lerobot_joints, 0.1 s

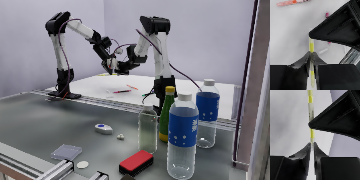R joints 51 107 56 24 -29 -85, 283 123 103, 12 90 -41, 38 34 86, 9. L joints -13 82 56 -40 33 19, 267 161 109, 21 -61 -77, -67 -66 34, 9. Camera -770 -561 325, 85 45 -26, 47 -88 0
{"right_j1.pos": 50.7, "right_j2.pos": 107.2, "right_j3.pos": 55.6, "right_j4.pos": 24.2, "right_j5.pos": -28.5, "right_j6.pos": -85.1, "right_grip.pos": 10, "left_j1.pos": -13.2, "left_j2.pos": 82.3, "left_j3.pos": 56.3, "left_j4.pos": -40.4, "left_j5.pos": 32.9, "left_j6.pos": 19.0, "left_grip.pos": 10}

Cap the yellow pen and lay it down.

{"right_j1.pos": 50.6, "right_j2.pos": 107.3, "right_j3.pos": 56.3, "right_j4.pos": 23.2, "right_j5.pos": -29.2, "right_j6.pos": -85.3, "right_grip.pos": 38, "left_j1.pos": -13.4, "left_j2.pos": 82.3, "left_j3.pos": 56.3, "left_j4.pos": -40.6, "left_j5.pos": 32.6, "left_j6.pos": 18.3, "left_grip.pos": 0}
